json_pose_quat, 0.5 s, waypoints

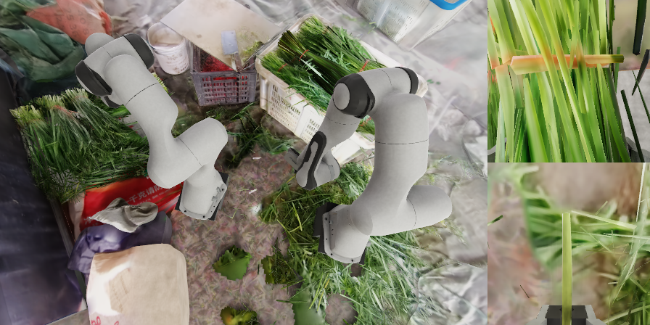R 207 -92 65, -15 9 -98, -51 -86 0, 7. L 365 830 112, 4 4 -100, -70 -71 -6, 65. Camera -208 81 1160, 34 9 -94, 28 -96 1
{"right": {"position": [0.207, -0.092, 0.065], "rotation": [0.024, -0.961, 0.264, 0.084], "gripper": 0.007}, "left": {"position": [0.365, 0.830, 0.112], "rotation": [0.029, -0.924, 0.381, -0.012], "gripper": 0.065}}

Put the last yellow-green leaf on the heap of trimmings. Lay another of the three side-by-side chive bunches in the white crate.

{"right": {"position": [0.206, -0.092, 0.066], "rotation": [0.025, -0.960, 0.265, 0.084], "gripper": 0.009}, "left": {"position": [0.364, 0.829, 0.117], "rotation": [0.028, -0.924, 0.382, -0.012], "gripper": 0.059}}
